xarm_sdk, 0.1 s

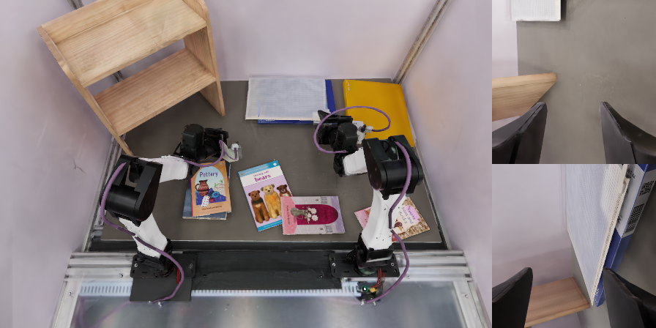R 496 -225 80, 96 4 -28, -28 1 -96, 59. L 433 136 80, 66 -60 -46, -60 -4 -80, 44. Camera -166 12 954, 48 4 -87, 0 -100 -4
right.set_servo_cartesian([496.3, -225.0, 80.4, -106.4, 1.2, -88.2])
right.set_gripper_position(567)
left.set_servo_cartesian([433.0, 136.0, 80.2, -119.9, -22.7, -119.6])
left.set_gripper_position(419)

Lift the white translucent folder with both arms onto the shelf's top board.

right.set_servo_cartesian([496.4, -225.0, 80.6, -106.3, 1.2, -88.2])
right.set_gripper_position(573)
left.set_servo_cartesian([458.8, 111.4, 96.3, -112.2, -7.1, -125.1])
left.set_gripper_position(473)
